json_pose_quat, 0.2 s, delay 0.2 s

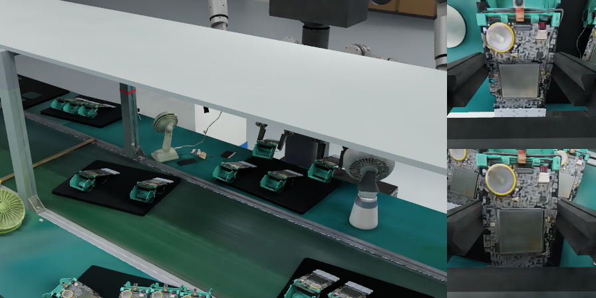R 279 28 101, 58 3 -81, 21 -97 11, 65. L 320 287 129, 21 -1 -98, -1 -100 0, 65. Camera 1783 984 934, -71 -55 -43, -61 79 0
{"right": {"position": [0.279, 0.028, 0.101], "rotation": [0.021, 0.944, 0.118, 0.306], "gripper": 0.065}, "left": {"position": [0.320, 0.287, 0.129], "rotation": [0.002, 0.995, -0.003, 0.104], "gripper": 0.065}}

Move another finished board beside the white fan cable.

{"right": {"position": [0.284, 0.028, 0.085], "rotation": [0.021, 0.945, 0.118, 0.306], "gripper": 0.054}, "left": {"position": [0.320, 0.286, 0.128], "rotation": [0.001, 0.994, -0.003, 0.105], "gripper": 0.055}}
